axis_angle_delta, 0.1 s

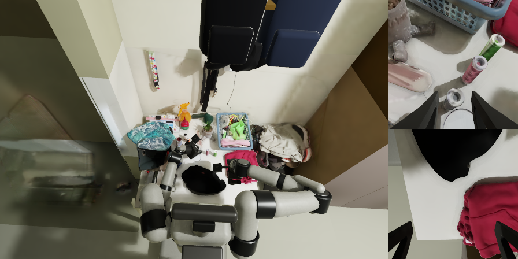R 301 -181 148, -1 0 -100, 100 -2 -1, 89. L 505 -9 54, 34 -73 -59, -85 -51 14, 35. Camera -140 40 1215, 57 -1 -82, 2 -100 3

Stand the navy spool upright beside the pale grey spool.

left position: -0.1 0.1 0.3; rotation: 0.38 -0.01 -0.92 0.9; gripper: 3.7
